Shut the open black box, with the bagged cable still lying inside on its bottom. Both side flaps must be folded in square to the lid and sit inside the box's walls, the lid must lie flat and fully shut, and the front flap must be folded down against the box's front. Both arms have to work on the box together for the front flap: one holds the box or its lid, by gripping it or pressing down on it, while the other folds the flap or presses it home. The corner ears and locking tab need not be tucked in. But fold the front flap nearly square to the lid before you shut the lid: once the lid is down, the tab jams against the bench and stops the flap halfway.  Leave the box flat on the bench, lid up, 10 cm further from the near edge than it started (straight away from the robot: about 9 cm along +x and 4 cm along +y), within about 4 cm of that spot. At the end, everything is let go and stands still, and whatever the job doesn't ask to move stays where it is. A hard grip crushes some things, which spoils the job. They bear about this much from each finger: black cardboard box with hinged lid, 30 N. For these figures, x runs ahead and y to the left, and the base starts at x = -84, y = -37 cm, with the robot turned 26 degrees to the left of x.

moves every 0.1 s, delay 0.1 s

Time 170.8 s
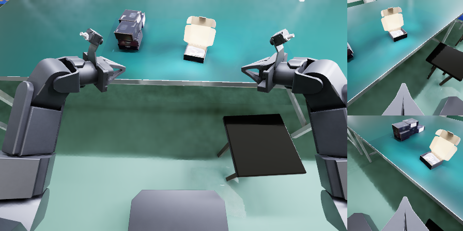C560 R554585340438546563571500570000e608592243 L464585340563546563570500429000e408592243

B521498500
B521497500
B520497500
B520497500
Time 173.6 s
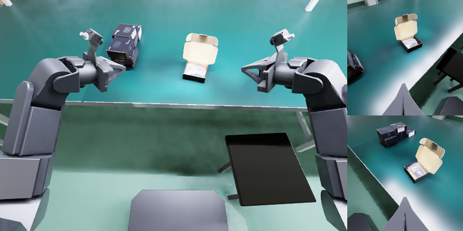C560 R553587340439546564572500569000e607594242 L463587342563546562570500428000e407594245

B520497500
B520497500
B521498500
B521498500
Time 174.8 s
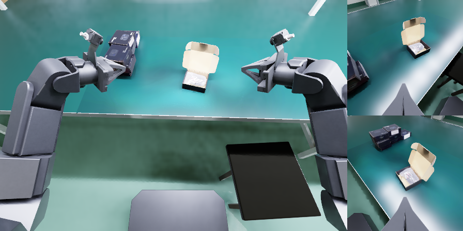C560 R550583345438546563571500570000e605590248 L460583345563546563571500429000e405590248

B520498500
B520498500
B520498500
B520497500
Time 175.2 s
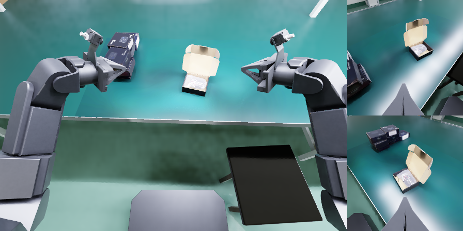C560 R552587341438546563572500570000e606594243 L462587341563546562570500429000e407593245

B520497500
B521497500
B521497500
B521497500
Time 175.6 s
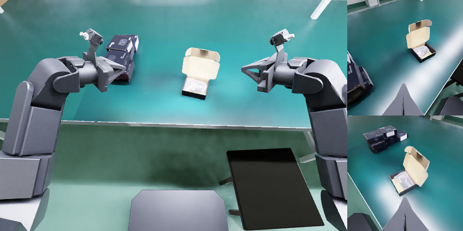C560 R555582341438546563571500570000e610589244 L464582341562546563571500429000e410589244

B520497500
B520497500
B520498500
B520498500
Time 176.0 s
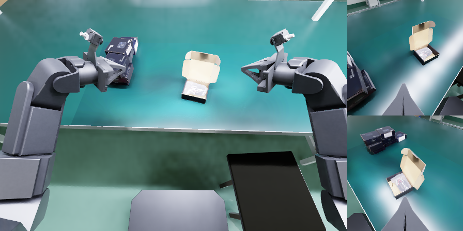C560 R553585340438546564572500570000e607593242 L463585341563546562570500429000e407592244

B520498500
B520497500
B520497500
B520497500
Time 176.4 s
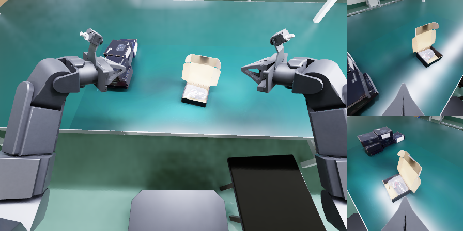C560 R553585341438546563571500570000e607592243 L462585341563546562570500429000e407592244

B520497500
B520497500
B520497500
B520497500
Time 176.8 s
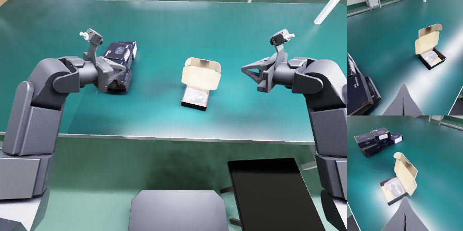C560 R552584342438546563572500570000e606591244 L462584342563546562570500429000e406591246

B520497500
B521498500
B521498500
B516498500
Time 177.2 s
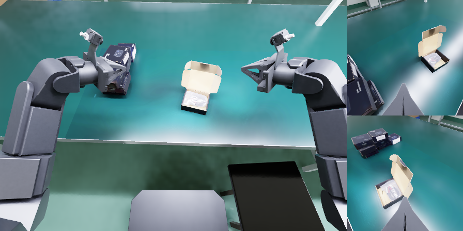C560 R555587340438546563572500570000e609594242 L465586341563546562570500429000e410593244

B510498500
B505498500
hold
hold
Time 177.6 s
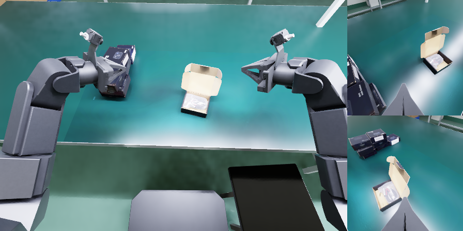C561 R553589337438546563571500570000e608596240 L463589338563546562570500429000e408596241

hold
R503507502500500501500 L510506508499503500500
R505514504500499503500 L519513515497505501500
R508523506497500502500 L525517523496506501500
R511529507496501501500 L529514524497507499500
R510529505497500502500 L529517523496507499500
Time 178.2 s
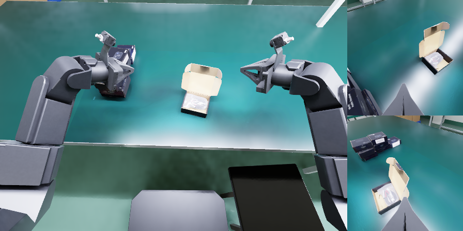C561 R554592339435542563570501571000e608596240 L469595342566550556565499424000e410595248

R510530505496500502500 L527520523496507500500
R510532505495500501500 L527519523497507500500
R508529504495500501500 L525516521497506500500
R507528505496499502500 L525516520496506500500
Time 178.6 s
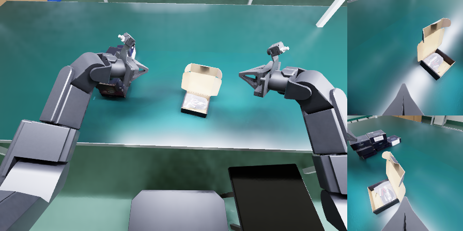C561 R556600341433541562569505572000e608596240 L479603350571552547557496418000e416593259

R506527507497499502500 L527518520496507500500
R507525507496500501500 L523514517497505500500
R505520509497499502500 L523515516497505500500
R504520511498497503500 L526518516497506500500
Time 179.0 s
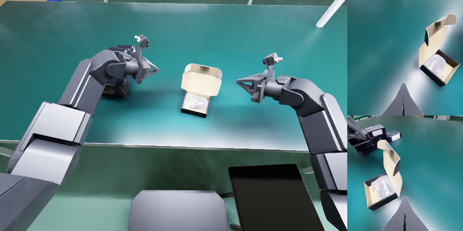C561 R557609342430540559567509573000e608596240 L487610357575554539550493414000e421590269

R504517508498499501500 L519512513497504500500
R505520508497499501500 L519510511497504499500
R502520508498497503500 L520515510497505499500
R503525512496497502500 L524518511496505499500
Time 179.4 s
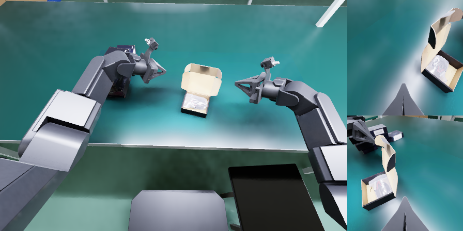C561 R558615345426538556564511576000e608595245 L494617361577554532544490411000e427586277

R501523512496497502500 L525515510497506499500
R496522512496496502500 L521516508497505499500
R491520511497496503500 L517515508497503500500
R492514508497498502500 L512509504497502500500
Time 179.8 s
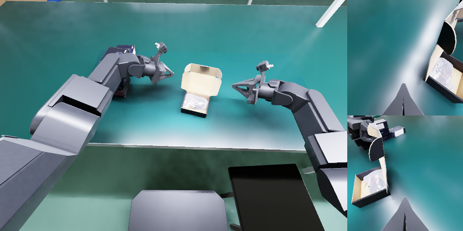C561 R559622348423537552560514579000e607592251 L501623364580553526538487409000e433580286

R491512506497497502500 L511506502498503500500
R491510505498496502500 L510505503
R491509508497497501500 L511503503499502499500
R491507506498498501500 L512501502
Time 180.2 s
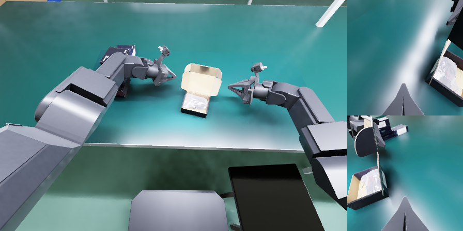C561 R556626351420536547556517581000e605590258 L504628365582553523536484408000e437575292

R493506504 L509501502
R492506502498498501500 L507500501500502500500
R491505503499497501500 L508499501
R491504506499497501500 L508499502
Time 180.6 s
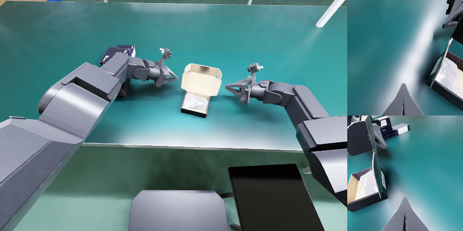C561 R554628353419536546554518582000e604589262 L505630365583552521534483408000e440572294

R492504505498497501500 L510498502500502499500
R494504503 L508498501e510489508
R496503500 L506496502
R496503499 L506493502
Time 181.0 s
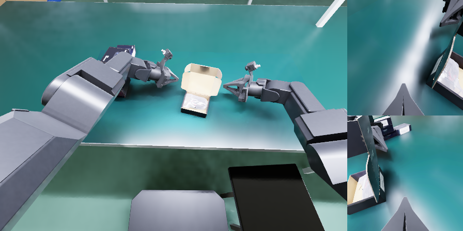C561 R553629354417535544552519583000e603587266 L506631365583553520533483407000e442569297

R496502499 L505494501
R496502499 L506494501
R496502499 L506494501
R496500500 L505495501
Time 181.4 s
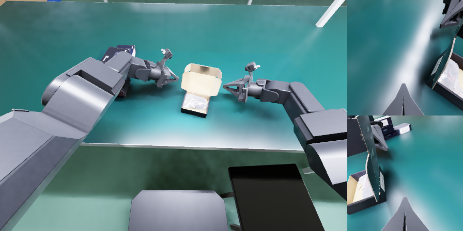C561 R553629354417535543552519583000e603587266 L506631365583552520533483407000e443569297

R498499500 L505496500
R499498501 L503496501
L501497501
L500497501
